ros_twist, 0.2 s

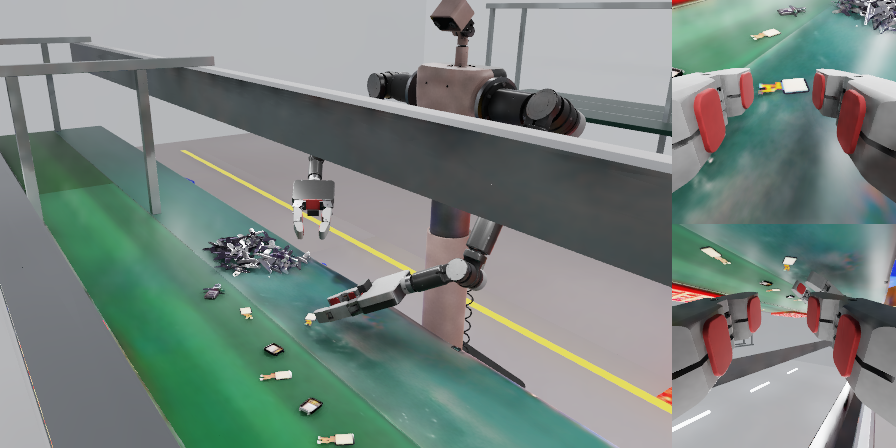R 503 -92 170, 48 80 -36, -86 52 1, 56. L 600 180 48, 50 -73 -47, -83 -56 -2, 70. Base. Camera 1324 1492 855, -47 -81 -34, -87 50 0

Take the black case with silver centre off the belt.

right_twist: {linear: {x: 0.000, y: 0.000, z: 0.000}, angular: {x: 0.00, y: 0.00, z: 0.00}}
right_gripper: {position: 0.055}
left_twist: {linear: {x: 0.000, y: 0.000, z: 0.000}, angular: {x: 0.00, y: 0.00, z: 0.00}}
left_gripper: {position: 0.069}
cmd_vel: {linear: {x: 0.045, y: 0.020}, angular: {z: -0.01}}
